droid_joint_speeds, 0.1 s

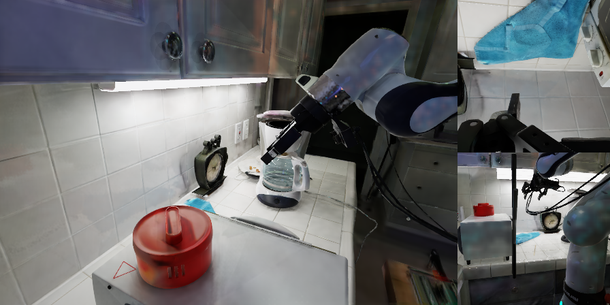R joints 47 -41 -43 -144 -41 148 25, 527 26 295, 60 14 -78, -13 99 8, 83. Camera 394 537 492, 39 -85 -34, -90 -43 3

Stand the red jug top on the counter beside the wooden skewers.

[0.29, 0.11, -0.07, 0.07, 0.06, 0.18, -0.17, 0.00]
